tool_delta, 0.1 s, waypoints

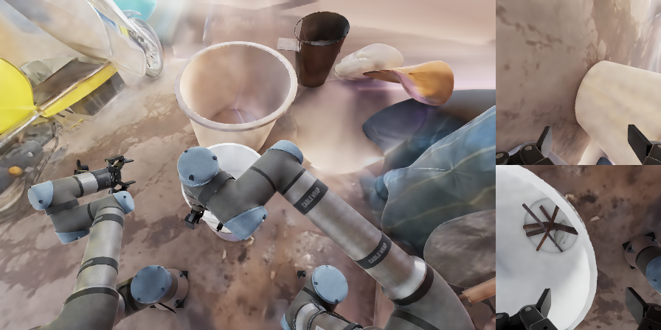R -151 638 271, -16 98 14, -41 6 -91, 87. L -488 756 489, 40 62 68, 8 -76 65, 88. Camera 1058, -2 83 56, 100 2 0

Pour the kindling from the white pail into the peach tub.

R502500509499500499500 L500500500500500501500
